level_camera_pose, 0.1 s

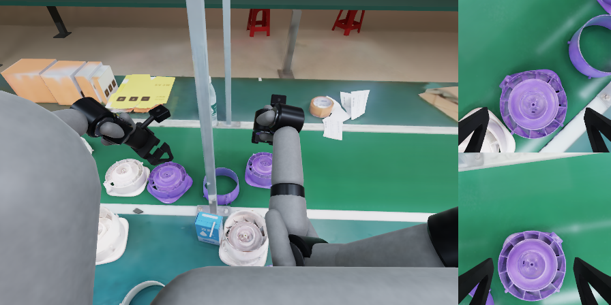R 138 490 535, 10 79 61, 98 1 -18, 75. L -204 491 479, 37 85 37, 71 -1 -71, 89. Base. Camera 662, 0 72 69, 100 0 0
R534622384510579561598501482075 L449623370537585537571499429089 B500500500

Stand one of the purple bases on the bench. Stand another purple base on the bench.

R534626384510579561598501483074 L449626370
